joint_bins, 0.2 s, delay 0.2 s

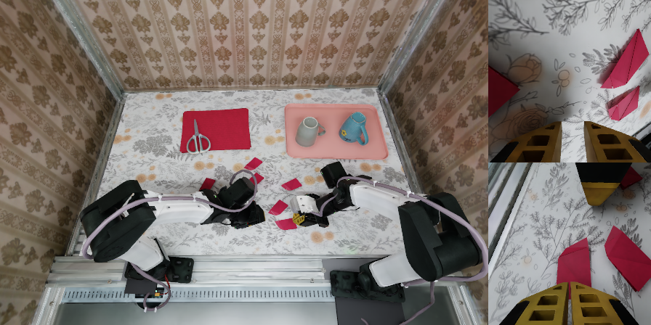R joints 20 90 38 -34 -47 -80, 171 -104 41, -23 70 -68, 96 26 -5, 0. L joints -55 89 36 -6 15 -67, 169 17 19, 9 -55 -83, 17 -81 56, 15. Camera -93 20 851, 49 6 -87, 8 -100 -2

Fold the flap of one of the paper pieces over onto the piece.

127 130 127 130 128 127 0 127 133 128 132 127 128 41
